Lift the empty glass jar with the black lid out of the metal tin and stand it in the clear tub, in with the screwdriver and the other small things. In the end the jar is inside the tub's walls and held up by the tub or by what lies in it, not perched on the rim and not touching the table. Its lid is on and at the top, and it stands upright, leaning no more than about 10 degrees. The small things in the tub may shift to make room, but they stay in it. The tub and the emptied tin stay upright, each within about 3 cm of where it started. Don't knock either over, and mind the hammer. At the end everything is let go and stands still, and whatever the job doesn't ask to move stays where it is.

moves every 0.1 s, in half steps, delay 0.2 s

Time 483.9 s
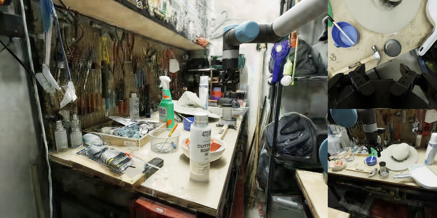C511 R580524467500600500579500561085

R508514527
R505508513
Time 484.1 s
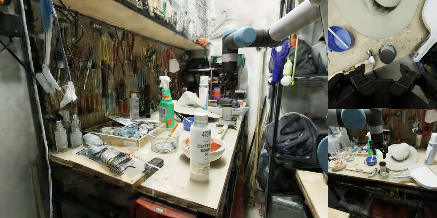C511 R581527473500600500579500561085

hold
hold
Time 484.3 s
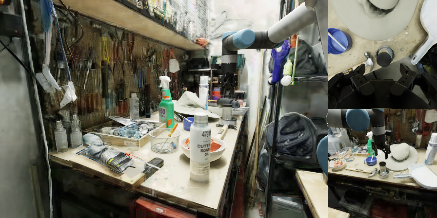C511 R581527474500600500579500561085

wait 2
R501520501
R504538504
R504562504
